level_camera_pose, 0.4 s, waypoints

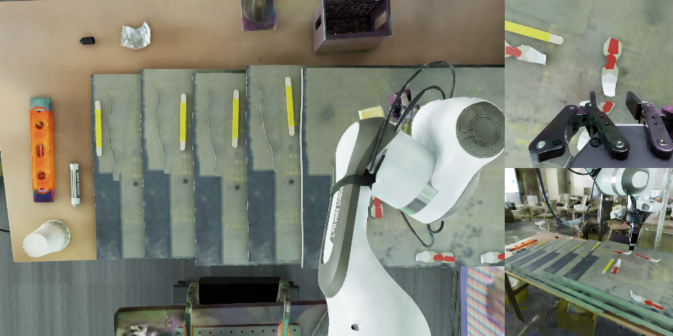R 292 892 22, 1 100 3, -26 -2 97, 48. Camera 1046, 1 100 -6, 100 -1 0
R573723256501600503474498597048

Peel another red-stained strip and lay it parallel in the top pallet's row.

R573731257500600501478500597048
